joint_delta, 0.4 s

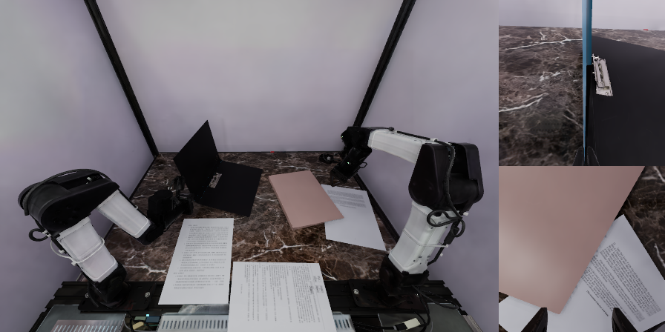R joints 6 105 86 -62 -7 -36, 376 -358 124, 14 14 -98, 64 -77 -2, 50. L joints -28 97 16 62 -11 -12, 344 252 73, 89 -27 -36, -23 -96 14, 1. Camera -165 3 675, 76 0 -65, 0 -100 -1

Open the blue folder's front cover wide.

R500500500500500500501 L524586491602551444501
